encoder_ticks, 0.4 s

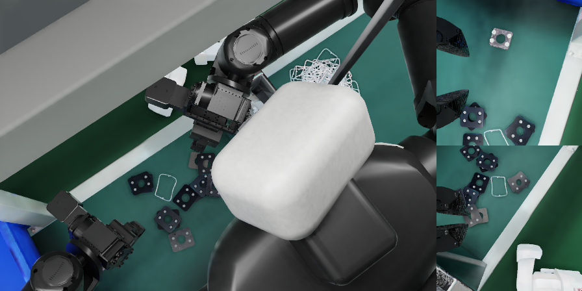R joints -77 -32 94 -119 -143 36 -72, 295 5 157, 11 15 -98, 58 -81 -6, 11. L joints -75 86 -114 -140 140 9 65, 202 264 87, -1 -1 -100, 27 -96 0, 51. Camera 73 110 1128, 19 -13 -97, -57 -82 0
1168,1679,3114,697,418,2455,1233,11,1189,3021,751,461,3641,2152,2783,51

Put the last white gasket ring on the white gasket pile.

1208,1758,3143,759,502,2437,1261,11,1189,3021,751,461,3641,2152,2783,51
